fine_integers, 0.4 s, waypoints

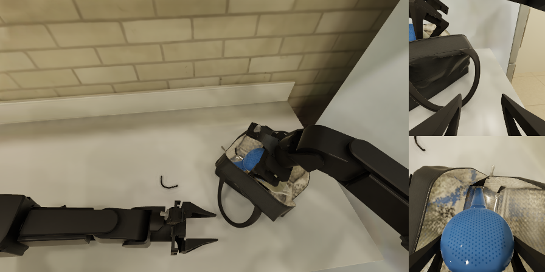R 587 -255 137, 33 34 -88, 82 -56 9, 74. L 442 -116 101, -2 -99 -16, -100 2 -1, 49. Base. Camera 340 -92 569, 63 -4 -78, -6 -100 0
58720,-25494,13721,-25593,-13901,-7073,7371,44154,-11564,10121,13041,-13474,11186,4924,0,0,0

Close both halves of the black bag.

58619,-25499,13341,-25687,-13887,-6779,3321,43851,-11883,9928,13048,-13409,11057,5014,0,0,-3
